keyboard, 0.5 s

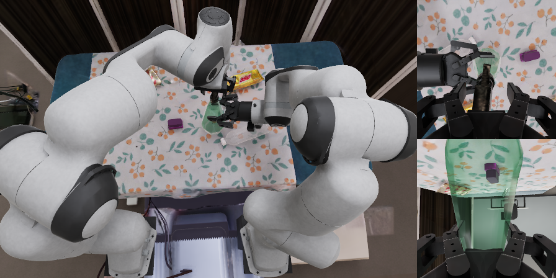R 12 917 471, -94 28 18, -19 -1 -98, 56. L 14 782 472, 1 100 0, -99 1 15, 59. Camera 1077, 0 93 36, 100 1 0

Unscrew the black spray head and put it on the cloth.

R> x40 L> d1 f1 x4
